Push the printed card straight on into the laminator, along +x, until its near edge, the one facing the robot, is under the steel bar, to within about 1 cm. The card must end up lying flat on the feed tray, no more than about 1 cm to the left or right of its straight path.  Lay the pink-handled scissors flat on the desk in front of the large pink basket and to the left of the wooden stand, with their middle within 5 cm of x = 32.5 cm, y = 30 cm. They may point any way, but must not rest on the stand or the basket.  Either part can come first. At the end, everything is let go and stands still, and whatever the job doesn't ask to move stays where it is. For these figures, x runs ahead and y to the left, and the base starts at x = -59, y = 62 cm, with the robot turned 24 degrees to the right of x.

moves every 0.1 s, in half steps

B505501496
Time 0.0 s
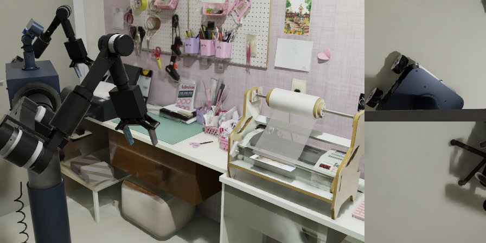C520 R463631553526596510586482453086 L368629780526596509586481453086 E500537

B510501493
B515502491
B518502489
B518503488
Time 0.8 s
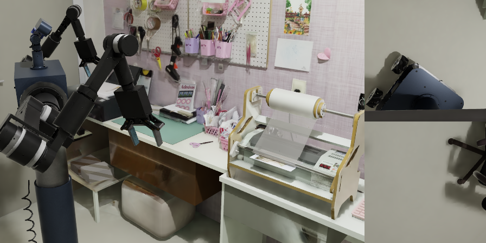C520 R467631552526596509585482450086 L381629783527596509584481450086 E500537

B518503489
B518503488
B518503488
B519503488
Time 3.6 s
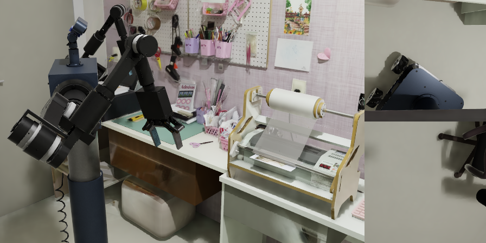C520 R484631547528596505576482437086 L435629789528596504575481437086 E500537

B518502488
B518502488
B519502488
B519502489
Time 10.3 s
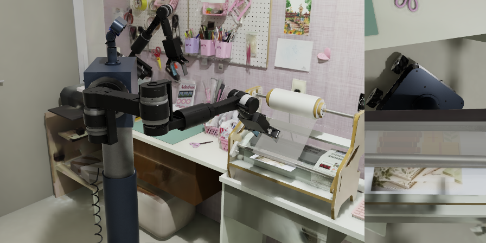C520 R586663641551567554573500432086 L495629786528596499563481425086 E500537

R498622504
R498626504
R496618504
R496608506
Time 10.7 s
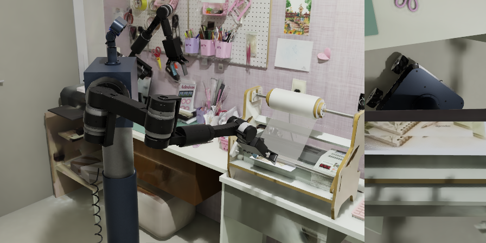C520 R586688641551567554573499432086 L495629786528596499563481425086 E500537

R504580512
R512552520
R519524526
R523510528
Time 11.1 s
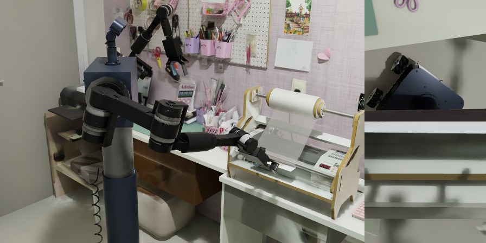C520 R590698645551568553573499432086 L495629786528596499563481425086 E500537

R523504530
R525500531
R525498531
R525500531
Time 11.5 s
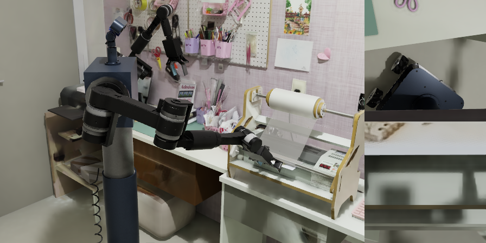C520 R594699650551568553573499432086 L495629786528596499563481425086 E500537

R521500524
R518500522
R514500518
R512500516
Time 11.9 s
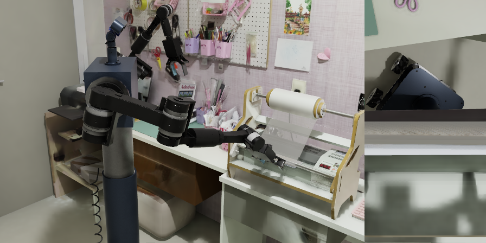C520 R598699655550568553573499432086 L495629786528596499563481425086 E500537

R508498508
R502498504
hold
hold
hold
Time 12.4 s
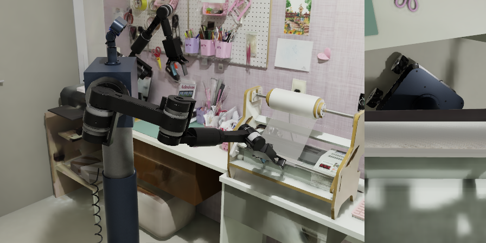C520 R599699656550568554573500432086 L495629786528596499563481425086 E500537

R484498484 L508522502500502502500
R469494465 L516544504500504504500
R459464451 L528574509502508508491
R455438439 L536598513502510510491
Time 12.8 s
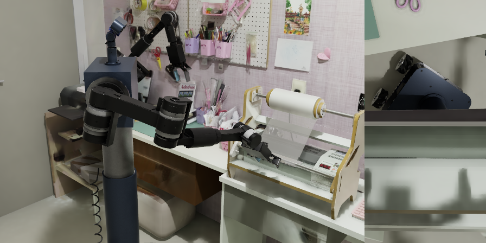C520 R592695652549568554574501432086 L498638787525597499561483422085 E500537

R467408463 L538610513502510510487
R489388476 L540614513502510512494
R496390486 L542614513502510512493
R498400490 L542618515502510512494
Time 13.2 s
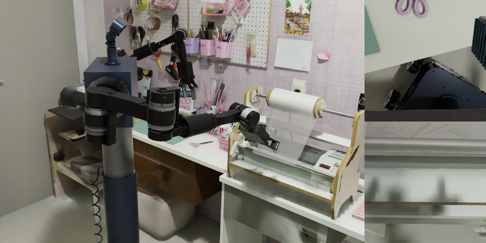C520 R588674645550568554574500432086 L507662789517599498555489417071 E500537

R496432494 L538618513502512512491
R498454496 L540616513502512512495
R500478498 L540618513502512512491
R500494500 L540618513502510512494
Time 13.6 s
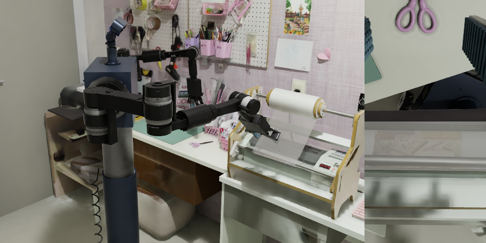C520 R587664644550568554574499432086 L517687792509600498548495413060 E500537

L540614509502510512491
L538614509502512512495
L526600507502508508495
L514584502502504504500
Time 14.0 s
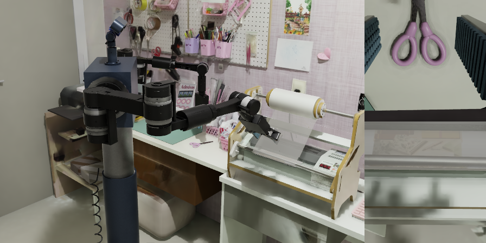C520 R587664644550568554573499432086 L524710795501600500542499409051 E500537

L506562502
L502546500
L500524500
L500506500
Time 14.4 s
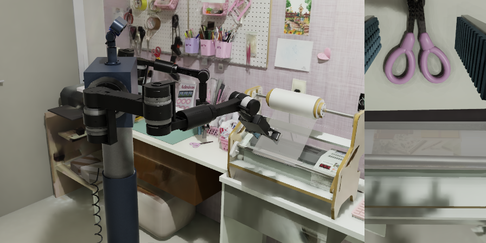C520 R587664644550568554573499432086 L525720794500600500541500409051 E500537

L500500500
hold
L500516502498500500492
L502532502498500500492
L500540504500498500488
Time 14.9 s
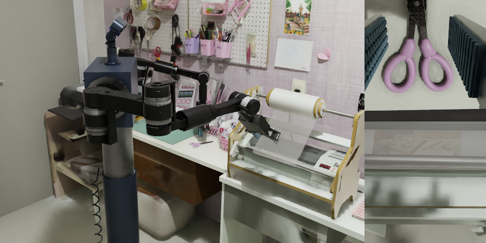C520 R587664644550568554573499432086 L526724795500600499541499409041 E500537

L500544502500498500494
L500536500500500500495
L500524500
L498512500
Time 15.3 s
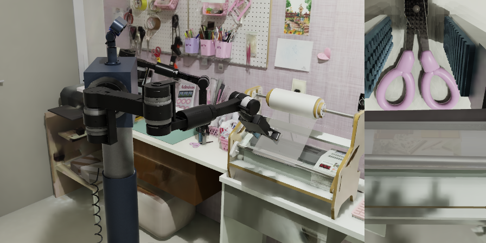C520 R587664644550568554573499432086 L526731795500600499542499409035 E500537

hold
hold
hold
L500504500500500500492
L500508502500500500492
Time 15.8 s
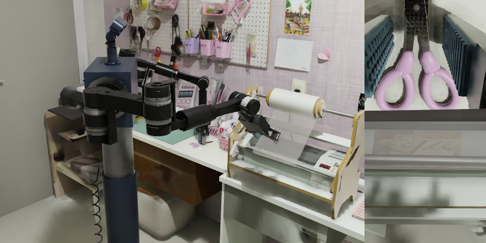C520 R587664644550568554573499432086 L526731795500600499542499409033 E500537

L500506502500500500489
hold
L500502500500500500483
L500500500500500500485
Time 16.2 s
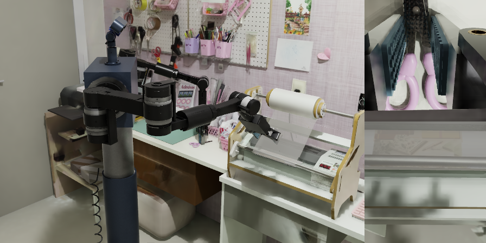C520 R587664644550568554574499432086 L525732796500600500542500409016 E500537

L500498500500500500492
L500498500500500500494
L498500500500500500494
L498500500500500500494
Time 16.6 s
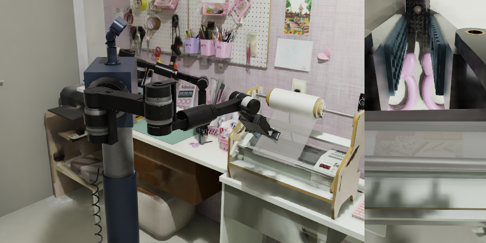C520 R587664645550568554574499432086 L525732796500600499542499409015 E500537

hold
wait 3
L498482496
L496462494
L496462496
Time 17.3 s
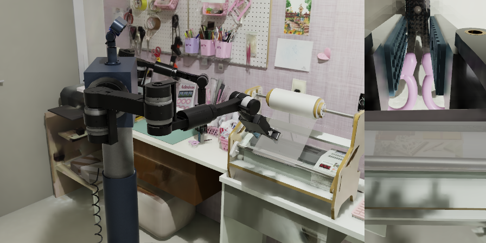C520 R587664645550568554574499432086 L524727795500600499542500409015 E500537

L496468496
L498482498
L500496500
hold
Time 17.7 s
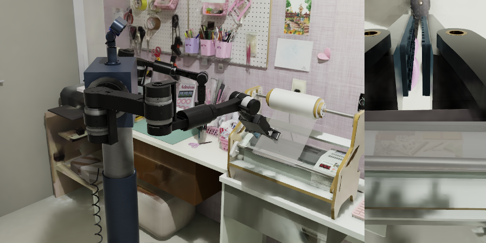C520 R587664645550568554574499432086 L523724795500600499542500409005 E500537

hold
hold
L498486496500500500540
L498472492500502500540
